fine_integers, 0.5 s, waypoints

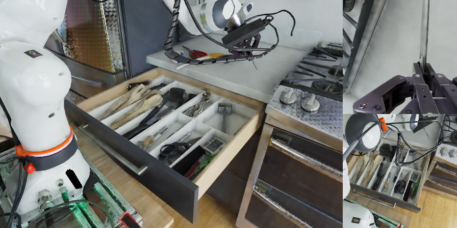R 781 -113 86, 49 -28 -82, -48 71 -52, 12. Camera -63 -514 412, 56 59 -57, 72 -70 -2
78097,-11286,8584,-8773,25255,-6208,1154

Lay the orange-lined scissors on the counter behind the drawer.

87971,-11535,10217,-11382,22156,-8159,0
